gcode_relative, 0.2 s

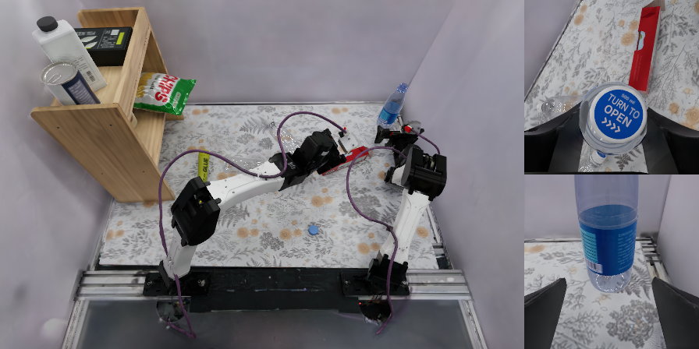R 577 -469 66, 99 -1 15, -1 -100 0, 89. L 363 -160 210, 67 -61 -44, -75 -51 -43, 53. Camera -167 29 961, 51 1 -86, 0 -100 -1

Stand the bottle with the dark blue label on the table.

T1 G91 G1 X0.0 Y0.0 Z0.0 A0.0 B0.0 C0.0 S89.6
T2 G91 G1 X-31.0 Y-38.3 Z-14.3 A-1.8 B9.2 C-10.4 S12.5
